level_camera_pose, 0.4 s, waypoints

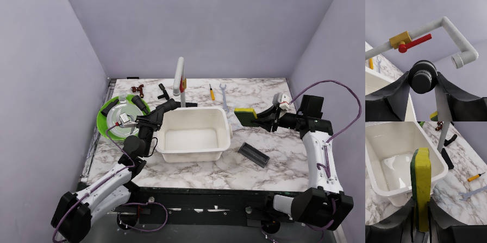R 265 674 431, -90 18 40, 38 -11 92, 13. L -112 666 473, 17 -26 95, 27 -92 -30, 36. Camera 974, -2 85 53, 100 3 0
R566668358410518540538489592013 L472666368517474595527408470036

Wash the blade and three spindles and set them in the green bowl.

R566668358410518540538489592000 L461669373504481598539410481000
